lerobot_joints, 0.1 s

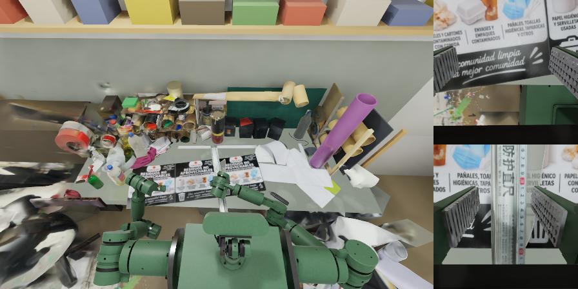R joints 155 -127 23 43 31 -90 -119, 474 51 55, 33 6 -94, 17 -98 0, 54. L joints -109 -87 108 -139 -6 140 -25, 390 432 111, 28 -2 -96, 2 -100 2, 85. Camera -90 38 1190, 62 3 -79, 4 -100 -1
{"right_j1.pos": 155.4, "right_j2.pos": -126.9, "right_j3.pos": 23.3, "right_j4.pos": 42.9, "right_j5.pos": 31.3, "right_j6.pos": -89.8, "right_j7.pos": -119.0, "right_grip.pos": 63, "left_j1.pos": -109.2, "left_j2.pos": -87.2, "left_j3.pos": 108.1, "left_j4.pos": -138.8, "left_j5.pos": -6.4, "left_j6.pos": 140.2, "left_j7.pos": -24.6, "left_grip.pos": 100}

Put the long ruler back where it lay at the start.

{"right_j1.pos": 153.3, "right_j2.pos": -126.7, "right_j3.pos": 21.8, "right_j4.pos": 41.7, "right_j5.pos": 30.5, "right_j6.pos": -87.5, "right_j7.pos": -119.0, "right_grip.pos": 65, "left_j1.pos": -109.2, "left_j2.pos": -87.2, "left_j3.pos": 108.1, "left_j4.pos": -138.8, "left_j5.pos": -6.4, "left_j6.pos": 140.2, "left_j7.pos": -24.6, "left_grip.pos": 100}
